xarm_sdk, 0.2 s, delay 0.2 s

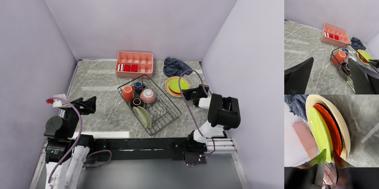R 386 -324 49, 79 11 -61, -59 -17 -79, 17. L 184 271 303, 99 -12 3, -12 -90 41, 86. Camera -126 10 857, 51 -2 -86, -1 -100 2
right.set_servo_cartesian([386.4, -323.6, 49.3, -127.3, -3.8, -79.3])
right.set_gripper_position(171)
left.set_servo_cartesian([183.7, 270.6, 303.1, 85.9, -65.8, 86.9])
left.set_gripper_position(850)

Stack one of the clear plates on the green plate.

right.set_servo_cartesian([356.1, -332.3, 74.5, -128.0, -3.9, -79.2])
right.set_gripper_position(187)
left.set_servo_cartesian([183.7, 270.6, 303.1, 85.7, -65.9, 87.0])
